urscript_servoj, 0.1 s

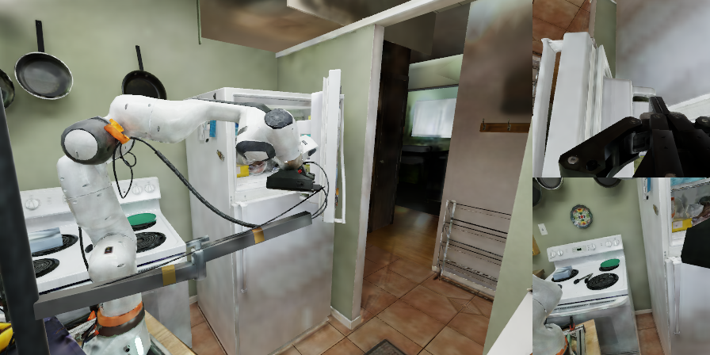R joints -27 -13 -19 -115 44 120 -80, 500 -323 368, 69 21 -69, -29 96 0, 0. Camera -257 -764 587, 77 60 -20, 62 -79 0
servoj([-0.4679, -0.2193, -0.3242, -2.0045, 0.7701, 2.0902, -1.3989])
rq_move(255)

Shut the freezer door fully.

servoj([-0.5051, 0.1118, -0.3924, -1.6710, 0.8494, 2.0106, -1.4173])
